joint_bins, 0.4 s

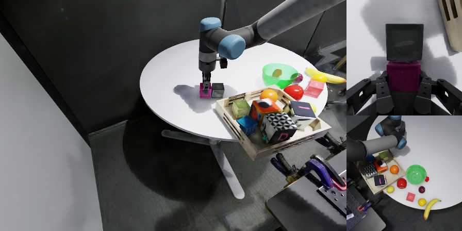R joints -178 -45 86 -131 -90 122, 689 159 45, 0 0 -100, -87 50 1, 46. Camera 126 542 548, 66 -23 -71, -41 -91 -8

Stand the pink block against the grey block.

128 128 128 128 128 128 42
